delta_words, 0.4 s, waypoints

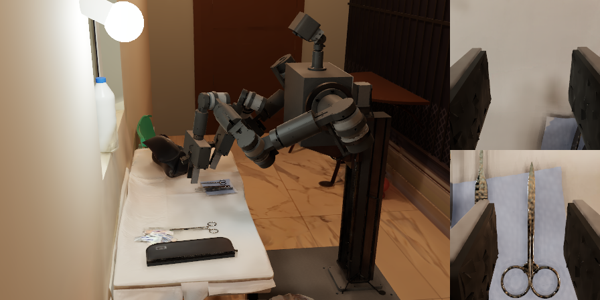R -49 744 1871, -39 92 -4, -11 0 99, 27. L -120 730 1702, -15 99 6, -38 -11 92, 33. Camera 833, 0 34 94, 100 0 0

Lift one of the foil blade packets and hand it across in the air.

R close 1 L left 68 down 12 near 133 tipnear 1 cw 18 tipleft 6 close 1
